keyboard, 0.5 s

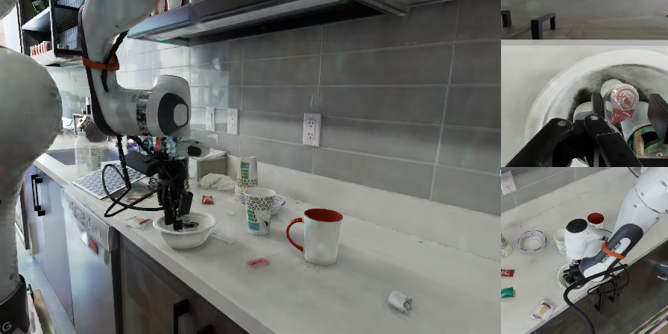R -180 306 786, 0 100 0, -66 0 75, 41. Camera 366, 1 20 98, 100 -3 0

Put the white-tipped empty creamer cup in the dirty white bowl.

> d42 r39 s20
